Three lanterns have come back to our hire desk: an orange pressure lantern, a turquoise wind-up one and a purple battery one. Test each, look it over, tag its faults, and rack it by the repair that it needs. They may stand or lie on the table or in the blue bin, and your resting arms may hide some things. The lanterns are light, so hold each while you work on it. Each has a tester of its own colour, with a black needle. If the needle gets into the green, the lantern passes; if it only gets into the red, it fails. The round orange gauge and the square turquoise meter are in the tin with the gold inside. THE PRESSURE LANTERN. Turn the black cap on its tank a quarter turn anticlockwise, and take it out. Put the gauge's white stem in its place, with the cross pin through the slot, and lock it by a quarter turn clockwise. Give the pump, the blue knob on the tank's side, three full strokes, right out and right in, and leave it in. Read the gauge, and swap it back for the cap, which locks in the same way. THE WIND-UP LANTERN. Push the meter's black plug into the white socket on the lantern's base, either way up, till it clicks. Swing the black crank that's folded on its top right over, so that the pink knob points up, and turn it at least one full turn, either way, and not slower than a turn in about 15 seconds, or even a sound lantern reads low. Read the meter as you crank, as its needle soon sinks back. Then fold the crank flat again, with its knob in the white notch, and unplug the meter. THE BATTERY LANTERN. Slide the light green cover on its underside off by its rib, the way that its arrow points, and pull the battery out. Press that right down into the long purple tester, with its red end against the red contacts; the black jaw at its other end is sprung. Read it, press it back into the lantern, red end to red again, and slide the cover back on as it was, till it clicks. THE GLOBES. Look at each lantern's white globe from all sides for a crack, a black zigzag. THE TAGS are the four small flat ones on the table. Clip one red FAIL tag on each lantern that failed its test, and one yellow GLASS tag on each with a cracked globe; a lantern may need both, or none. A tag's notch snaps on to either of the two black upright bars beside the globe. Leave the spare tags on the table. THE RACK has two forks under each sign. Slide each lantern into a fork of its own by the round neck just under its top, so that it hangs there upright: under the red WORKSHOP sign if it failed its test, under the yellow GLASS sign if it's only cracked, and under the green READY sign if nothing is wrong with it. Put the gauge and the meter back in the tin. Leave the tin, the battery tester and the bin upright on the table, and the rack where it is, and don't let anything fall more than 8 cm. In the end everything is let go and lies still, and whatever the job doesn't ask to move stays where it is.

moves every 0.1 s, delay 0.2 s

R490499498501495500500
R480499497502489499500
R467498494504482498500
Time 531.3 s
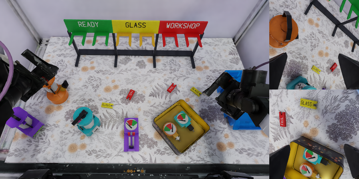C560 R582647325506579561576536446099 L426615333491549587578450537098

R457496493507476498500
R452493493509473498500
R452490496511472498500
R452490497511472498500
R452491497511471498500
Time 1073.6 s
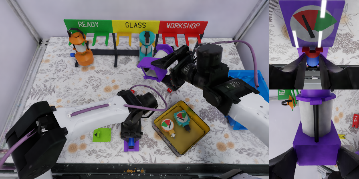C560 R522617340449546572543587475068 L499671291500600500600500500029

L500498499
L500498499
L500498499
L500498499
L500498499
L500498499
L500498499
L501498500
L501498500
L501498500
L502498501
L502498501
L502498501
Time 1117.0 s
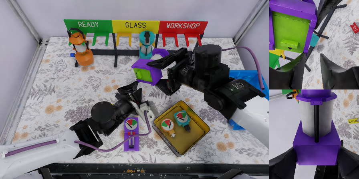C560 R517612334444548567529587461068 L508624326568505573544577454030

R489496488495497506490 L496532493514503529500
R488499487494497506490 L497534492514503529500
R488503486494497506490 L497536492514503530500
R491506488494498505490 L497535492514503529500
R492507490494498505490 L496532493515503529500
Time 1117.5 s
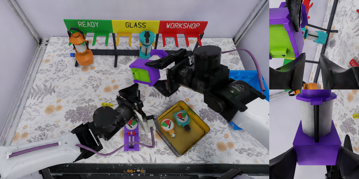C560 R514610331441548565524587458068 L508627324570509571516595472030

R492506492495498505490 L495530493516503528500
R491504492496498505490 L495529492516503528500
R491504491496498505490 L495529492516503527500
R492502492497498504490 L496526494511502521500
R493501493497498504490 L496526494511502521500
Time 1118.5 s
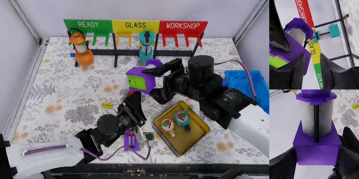C560 R512615327438549562518585451068 L508631322570515570472596507030

R496498497 L495524496498499506500
R496498497 L495524496497499506500
R496498497 L496522496497499505500
R497498498 L497513498498500503500
R498498499 L499506499
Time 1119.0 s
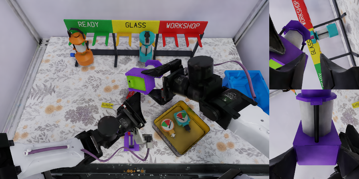C560 R511615327437549561517585450068 L507635321569518570466594509030

hold
hold
hold
hold
hold
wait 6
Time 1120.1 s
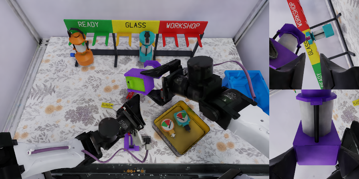C560 R511615326436548560517585450068 L507637320568521570464593508030

hold
R500502500
R500502500
R501500500500499500490 L498498500497500495500
R502498499500498500490 L497497499494500491500
R503495498501496501490 L495494498489501485500
R504493497501495501490 L494491496486502481500
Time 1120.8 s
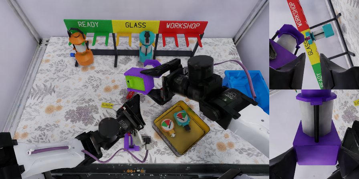C560 R511614326436548560517585450068 L507637320568521570465593507030

R505491496502493501490 L493487495483503478500
R507489497503492501490 L492487496482503476500
R507487496504491501490 L492492494480504477500
R506487494504490501490 L493497493479505478500
R505488492505490501490 L493497493478505479500
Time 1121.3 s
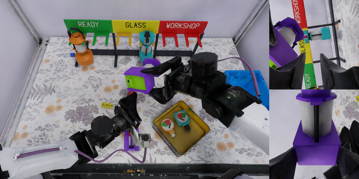C560 R511611326432546557518586451068 L505633320573515567487599492030

R505489491505489501490 L494495493478505478500
R505490491505489502490 L494495492478505479500
R504489491506489502490 L494497491477506479500
R503489491507490503490 L494498491477506480500
R502490490507490503490 L493498491477506480500
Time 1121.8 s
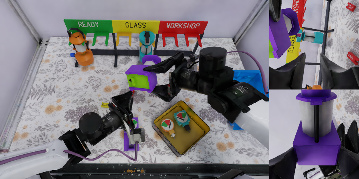C560 R513608325426542552520588456068 L502630319578510562512595470030

R501490491508490503490 L494498491477506480508
R501490491509490503490 L494498490476507480508
R501491491510490503490 L494498490476507480512
R500493491510490504490 L494497490476507481506
R501495491510491504490 L494497489475507481509
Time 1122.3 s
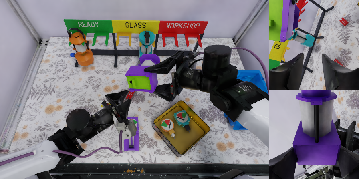C560 R512605323420538546521590462068 L499627318582504557532579448038

R501497491510491504490 L494497489475507481505
R501502490509491503490 L494498489475507482510
R501503489509491502490 L494499489475508482506
R501504489509491502490 L494499489475508482510
R501505490509491502490 L493498489474508482506
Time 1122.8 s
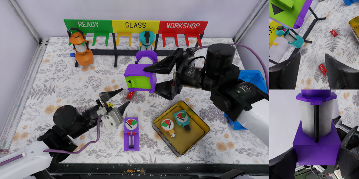C560 R511602321414530542519594472068 L496623317584498554546554429050

R501506490509492502490 L494495488475509482510
R501507490509492502490 L494492488476509482506
R500508490508492502490 L494492487476509482509
R500508490508492502490 L494491487476509483506
R500508491509492502490 L493489487476510483510
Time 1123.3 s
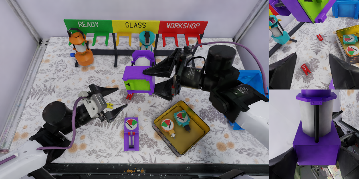C560 R510601319410524537518597482068 L492622315586496550550522416063

R500509491509492502490 L493489488476510483507
R499511491508492502490 L493489488476510483510
R499512491508492502490 L494488487476511484506
R498513492507492502490 L494487487476511484510
R499514493507492501490 L494487488476511485507
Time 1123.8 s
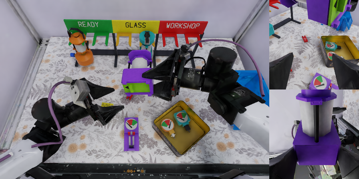C560 R509600317407517532515599493068 L489619314588492546545487412077

R499516493507493501490 L494487488476512486510
R499516493507493501490 L493487489476512487506
R499517493507493501490 L493487490475512487509
R498516493507493501490 L493486491475512488506
R498516493507493500490 L494484492475513489505
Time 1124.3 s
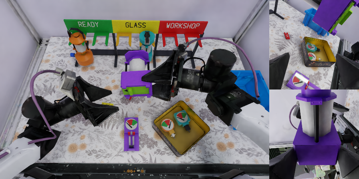C560 R508600315404511526512599503068 L486616311591489540532455417090

R497517492507493500490 L493483492476513490500
R497517491507492500490 L493480493476513490500
R496517491506492500490 L493480492476513491500
R497518491506492500490 L493481493476514492500
R497518491506493500490 L492482493476514493500
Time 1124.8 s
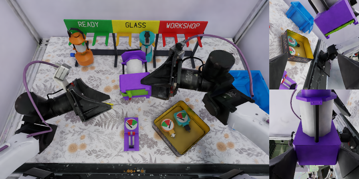C560 R507600313402506520509599513068 L482614309594489533515427433095

R497518491506493501490 L492483494476513495500
R497518491506493500490 L492483493475513496500
R497518492505494500490 L497484495480511497500
R499517494504495499490 L502487498485509498500
R499517494503496499490 L506491500489506499500
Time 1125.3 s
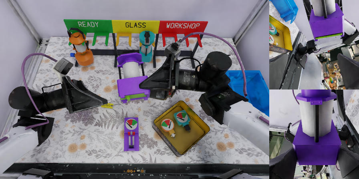C560 R506600311401502513505597522068 L480609306597490523501410457095

R499518495501497499490 L508491501491505499500
R499518496501497499490 L509491502492504500500
R499519497 L509493502493504500500
R500519498 L506495503494503500500
R500519498 L504497504496501500500
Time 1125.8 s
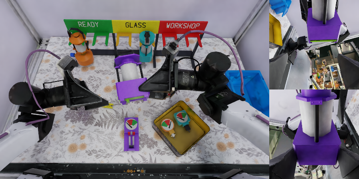C560 R505600310400500508502596528068 L481607306598491518497405468095

R501518498498500498490 L503498504497501500500
R500516499497500498490 L503497503
R500511500 L503497503
R500505500 L502497503
L501497502
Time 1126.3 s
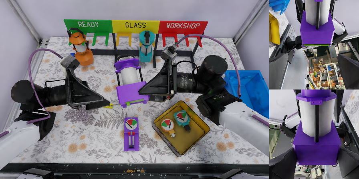C560 R505604309400502507503596527068 L482606306598491517496404472095

hold
hold
hold
hold
hold
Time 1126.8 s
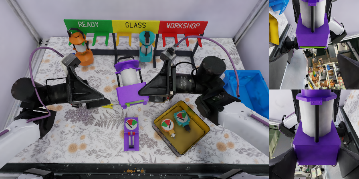C560 R505605309400502507504596526068 L482606306598492516496404472095

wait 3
L510499502
L519498503500500501500
L525498505
L524500508
L519502511500496500500
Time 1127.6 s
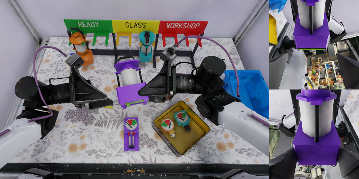C560 R505605309400502507504596526068 L486605305599492514496404473095

L512504510499496500500
L509502509500496500500
L508500508501496500500
L509499507502497500500
L509499506502498500500
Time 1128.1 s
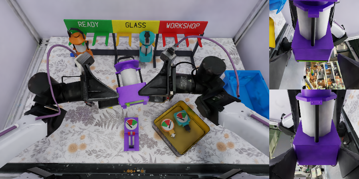C560 R505605309400502507504596526068 L493605307599492515496403475095

L509501506502498500500
L509500506502498500500
L507500505503498500500
L504499504503498500500
L501500504503498500500
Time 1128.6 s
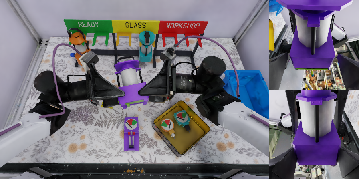C560 R505605309400502507504596526068 L496605308599492515496403475095

L500500503502498500500
L500500503
L500500503
hold
hold
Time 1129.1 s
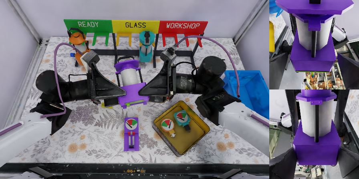C560 R505605309400502507504596527068 L497605308598492516497403475095

hold
hold
hold
hold
L500500499500500500460
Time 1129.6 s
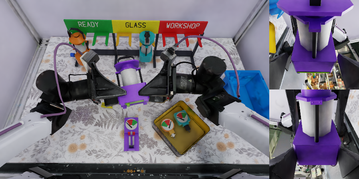C560 R505605309400502507504596527068 L497605309598492517497404473095

L500500500500500500460
L500500500500500500460
L500501499500500500460
L500501499500500500460
L500501499500500500460
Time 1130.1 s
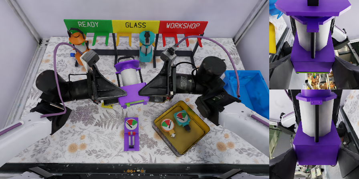C560 R505605309400502508504596527068 L497605309598492517497404473068

L499500500
L499500500
L500500500
L500501499
R500499500500500500525 L500500499
R500499500500500500525
R500499500500500500524
L499499499
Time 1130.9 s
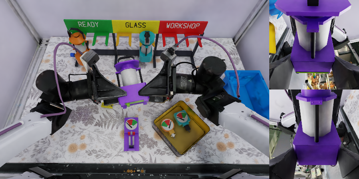C560 R505604309400501508503596527079 L497605309598492517497404473068

R499505502 L499498499
R499505502 L499498499
R499505502 L499498499
R514505501 L499498499
R529505500 L500498499
R528504500
R536506499497502498500
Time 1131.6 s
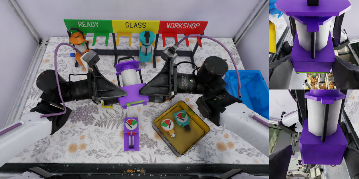C560 R506603309400501507503596528092 L497605309598493517497403474068

R538509496496503498500
R537513495495503497500
R532519502492510497500
R522524506490514496500
R515530510486518494500
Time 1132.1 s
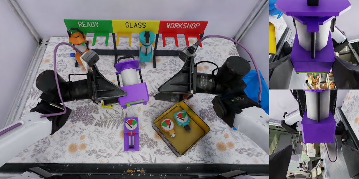C560 R520603310401502513505596526092 L497605309598492517497404473068

R513532517485521493500
R513533522485524491500
R513537525484525490500
R514539525484525488500
R514540525484525486500
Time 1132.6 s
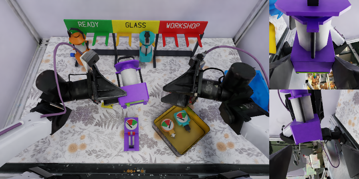C560 R524610314406511533515599508092 L497605309598492517497404473068

R515540524484524485494
R516539524484523483494
R515536523486521482489
R514532523487519481493
R514533524487518479490
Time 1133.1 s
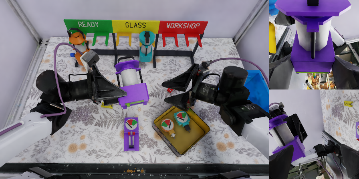C560 R528621321420531550528595485086 L497605309598492517497404473068

R515536524486517478494
R516538523486516476491
R517538522487515475494
R517537520488514474491
R518536519489513473494
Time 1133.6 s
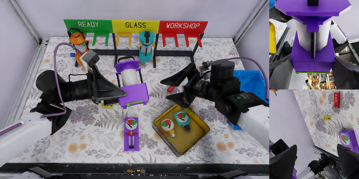C560 R531631329439556557542583464073 L497605309598492517497404473068

R519535518489511472490
R520535518489510471494
R521534518490509470491
R522534516490508469494
R523533514491507469492
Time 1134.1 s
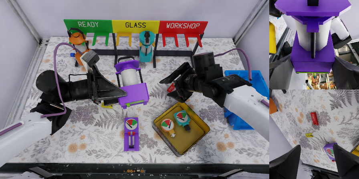C560 R534641336465577553557563447060 L497605309598492517497404473068

R523532513491506468500
R524532513491505468500
R524531512492504467500
R525530512492503467500
R526528510493503467500
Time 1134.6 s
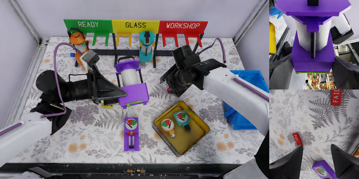C560 R537651343494588546570537438052 L497605309598492517497404473068

R524520506494502474500
R523517503496501479500
R523514501497501483500
R520513504498500485500
R517514505498500487500
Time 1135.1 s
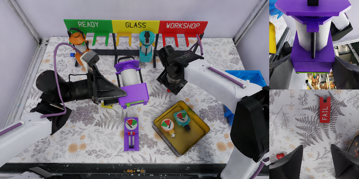C560 R541660348518590540575514435052 L497605309598492517497404473068

R515513504497500488500
R514512504498500489500
R514510504498500490500
R514510504498500490500
R513508503498500491500
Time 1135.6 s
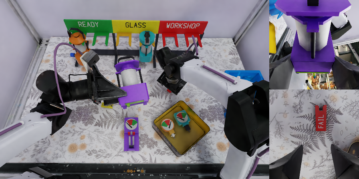C560 R543664349525589539576507435052 L497605309598492517497404473068

R512506502499500492500
R512504501499500492500
R512503500499500493500
R511503500499500493500
R511503500499500493500
